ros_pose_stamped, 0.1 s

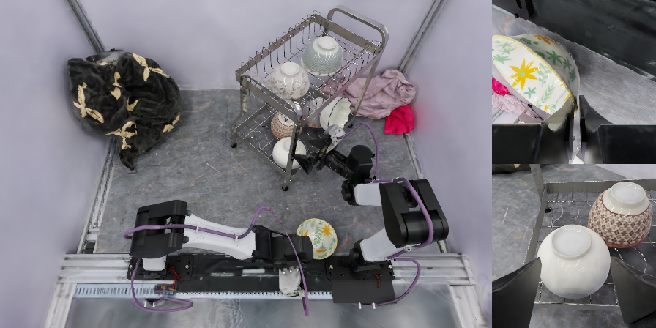R 356 -156 136, 67 74 -5, 74 -67 -5, 77. L 67 -121 55, 16 -51 -84, -7 85 -53, 5. Camera -170 9 954, 50 3 -87, 1 -100 -3
right_pose: {position: {x: 0.3559, y: -0.1557, z: 0.1357}, orientation: {x: -0.669, y: -0.280, z: -0.623, w: 0.295}}
right_gripper: {position: 0.0770}
left_pose: {position: {x: 0.0668, y: -0.1205, z: 0.0547}, orientation: {x: -0.056, y: 0.958, z: -0.272, w: 0.069}}
left_gripper: {position: 0.0045}

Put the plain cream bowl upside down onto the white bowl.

right_pose: {position: {x: 0.3358, y: -0.1721, z: 0.1698}, orientation: {x: -0.645, y: -0.245, z: -0.639, w: 0.340}}
right_gripper: {position: 0.0779}
left_pose: {position: {x: 0.0617, y: -0.1370, z: 0.0864}, orientation: {x: -0.091, y: 0.926, z: -0.355, w: 0.085}}
left_gripper: {position: 0.0000}
